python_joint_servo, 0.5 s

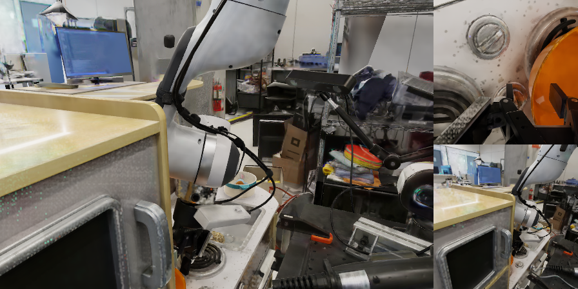R joints -3 52 0 -112 58 159 -44, 558 -13 55, 10 32 -94, 25 91 34, 46. Camera 240 406 515, 44 -84 -31, -89 -46 0
arm.servo_j([-0.057, 0.908, 0.002, -1.946, 1.018, 2.778, -0.760])
arm.gripper.move(0.046)

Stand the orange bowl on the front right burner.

arm.servo_j([-0.054, 0.911, 0.003, -1.941, 1.020, 2.779, -0.758])
arm.gripper.move(0.006)
